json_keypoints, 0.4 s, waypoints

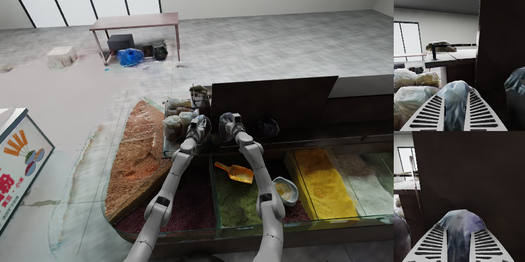R 918 -272 500, 96 9 -28, 9 -100 0, 48. L 920 -91 492, 94 -30 -19, -30 -95 0, 42. Camera -58 -26 1379, 70 -3 -71, -7 -100 -3
{"right": {"points": [803.5, -282.1, 533.4, 915.2, -237.8, 500.1, 921.5, -305.5, 500.3]}, "left": {"points": [807.9, -55.3, 515.3, 910.7, -120.5, 492.0, 929.5, -61.0, 492.2]}}

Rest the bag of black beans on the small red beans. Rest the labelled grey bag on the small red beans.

{"right": {"points": [802.4, -280.7, 535.8, 916.0, -257.3, 502.6, 918.4, -282.1, 502.5]}, "left": {"points": [807.7, -55.2, 522.0, 917.0, -101.6, 501.8, 923.2, -82.6, 501.7]}}
